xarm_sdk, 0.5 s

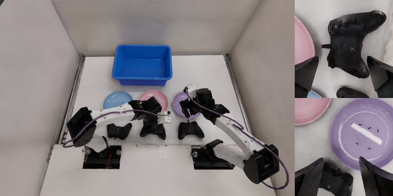R 240 -171 121, 57 40 -72, 57 -82 0, 64. L 152 26 75, 3 -49 -87, -100 0 -3, 94. Camera -175 39 967, 49 2 -87, 3 -100 -1
right.set_servo_cartesian([239.9, -171.3, 121.1, -179.7, -44.2, 34.4])
right.set_gripper_position(577)
left.set_servo_cartesian([152.4, 26.1, 75.3, -178.0, -29.0, -90.9])
left.set_gripper_position(840)

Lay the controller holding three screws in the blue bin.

right.set_servo_cartesian([238.9, -171.2, 122.7, -179.5, -44.4, 34.5])
right.set_gripper_position(581)
left.set_servo_cartesian([150.0, 26.3, 69.6, -180.6, -28.7, -90.9])
left.set_gripper_position(845)
